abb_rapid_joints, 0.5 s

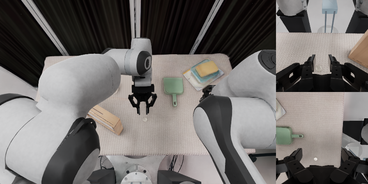R joints 1 -41 -1 -153 0 111 45, 325 -250 312, -1 1 -100, -100 -1 1, 85. L joints -23 28 -4 -107 -19 95 114, 380 -34 133, -69 -5 -72, -6 100 -1, 29. Camera 175 -12 873, 38 1 -93, 2 -100 0
T_ROB_R: MoveAbsJ [0.8,-41.5,-0.9,-153.4,-0.3,111.3,44.5], vmax, fine, tool0;
T_ROB_R: g_MoveTo 84.9;
T_ROB_L: MoveAbsJ [-22.9,27.7,-3.8,-107.1,-19.0,95.2,113.7], vmax, fine, tool0;
T_ROB_L: g_MoveTo 28.9;

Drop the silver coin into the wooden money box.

T_ROB_L: MoveAbsJ [-18.5,48.7,-5.1,-92.6,-25.5,86.4,112.0], vmax, fine, tool0;
T_ROB_L: g_MoveTo 40.5;
